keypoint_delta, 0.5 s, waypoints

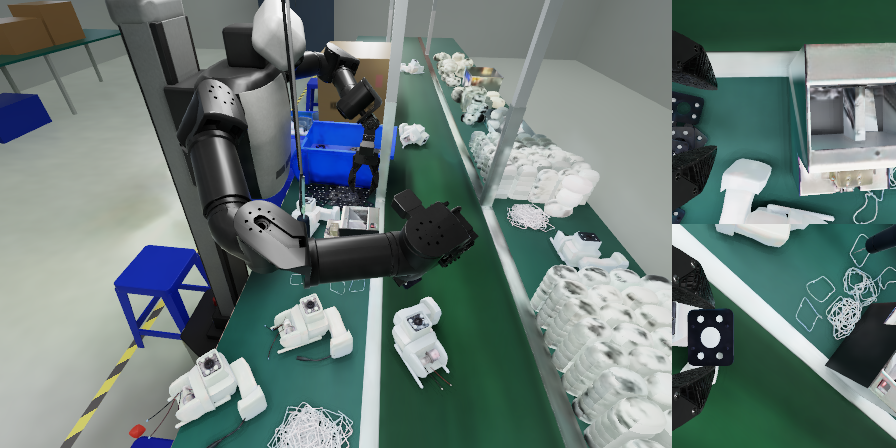R 185 612 561, -9 92 39, 84 -14 53, 53. L 98 672 1036, -9 98 -19, -98 -6 16, 53. Camera 819, 0 62 78, 100 0 0

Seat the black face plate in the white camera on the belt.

R512505486504504482495514474 L508516505495502531501504519
